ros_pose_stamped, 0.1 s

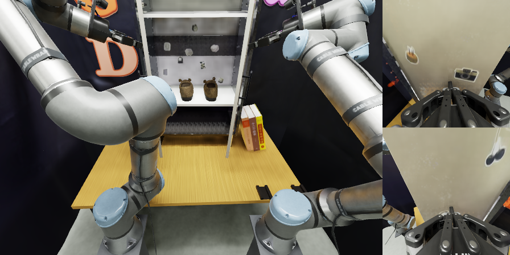R 386 -200 665, 46 78 -43, 86 -51 0, 0. L 391 232 668, 43 -80 -42, -88 -48 0, 1. Camera -342 28 791, 82 1 -57, 0 -100 0
right_pose: {position: {x: 0.3863, y: -0.2003, z: 0.6647}, orientation: {x: -0.735, y: -0.419, z: -0.463, w: 0.266}}
right_gripper: {position: 0.0002}
left_pose: {position: {x: 0.3912, y: 0.2324, z: 0.6683}, orientation: {x: 0.725, y: -0.431, z: 0.462, w: 0.275}}
left_gripper: {position: 0.0006}

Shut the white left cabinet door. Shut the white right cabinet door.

right_pose: {position: {x: 0.3904, y: -0.1788, z: 0.6656}, orientation: {x: -0.747, y: -0.396, z: -0.471, w: 0.251}}
right_gripper: {position: 0.0000}
left_pose: {position: {x: 0.3945, y: 0.2103, z: 0.6682}, orientation: {x: 0.738, y: -0.409, z: 0.470, w: 0.260}}
left_gripper: {position: 0.0001}
